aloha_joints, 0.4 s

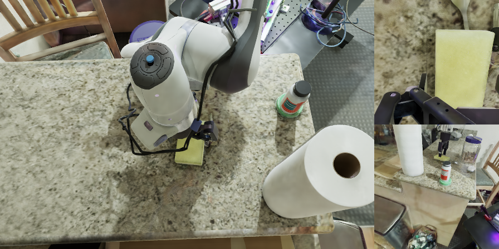R joints 10 26 9 -94 6 117 -22, 622 231 32, -9 13 -99, -57 80 16, 86. Camera 792 382 733, -26 -25 -93, -67 74 0
[0.168, 0.462, 0.159, -1.634, 0.105, 2.041, -0.382, 1.00]

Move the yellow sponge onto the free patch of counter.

[0.170, 0.462, 0.158, -1.668, 0.101, 2.080, -0.380, 0.95]
